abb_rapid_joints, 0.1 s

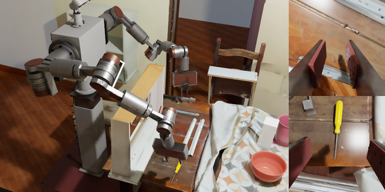R joints 9 82 -63 -48 -7 -48 92, 652 -342 131, 9 38 -92, 100 -4 9, 60. L joints -127 -70 140 -97 -43 94 13, 548 291 81, 11 -17 -98, -90 -43 -2, 23. Camera 906 -1477 1296, -28 78 -56, 94 34 0
T_ROB_R: MoveAbsJ [9.2,82.5,-63.0,-48.2,-7.5,-47.9,92.0], vmax, fine, tool0;
T_ROB_R: g_MoveTo 59.9;
T_ROB_L: MoveAbsJ [-126.9,-69.7,139.8,-97.2,-42.9,93.9,12.7], vmax, fine, tool0;
T_ROB_L: g_MoveTo 23.1;

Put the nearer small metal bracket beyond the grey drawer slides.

T_ROB_R: g_MoveTo 59.3;
T_ROB_L: MoveAbsJ [-126.5,-65.5,140.3,-100.1,-47.7,94.0,24.3], vmax, fine, tool0;
T_ROB_L: g_MoveTo 22.3;
